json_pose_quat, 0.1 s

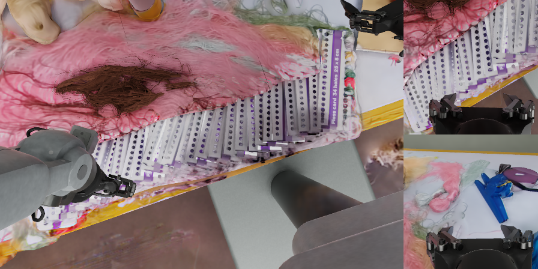R 416 -218 169, 81 10 -58, 13 -99 2, 89. L 214 418 139, -16 11 -98, -56 -83 0, 89. Camera 211 134 872, 6 8 -100, -33 -94 -9
{"right": {"position": [0.416, -0.218, 0.169], "rotation": [0.023, -0.887, -0.062, -0.457], "gripper": 0.089}, "left": {"position": [0.214, 0.418, 0.139], "rotation": [0.030, -0.952, 0.289, 0.095], "gripper": 0.089}}

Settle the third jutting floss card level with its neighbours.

{"left": {"position": [0.216, 0.423, 0.141], "rotation": [0.033, -0.953, 0.290, 0.088]}}
